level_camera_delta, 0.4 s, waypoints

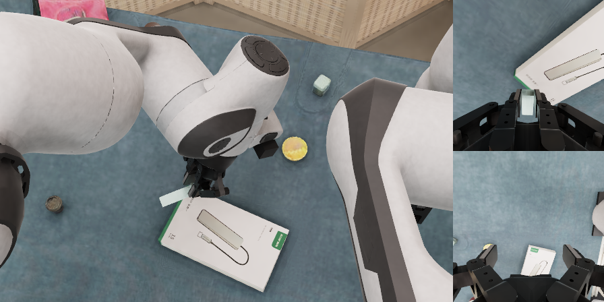R 227 701 270, -1 100 -3, -17 -3 -98, 85. L -55 919 346, -32 93 -17, 40 -3 -92, 17. Camera 1003, 0 91 40, 100 0 0

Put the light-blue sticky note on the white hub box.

L529491447503450501483
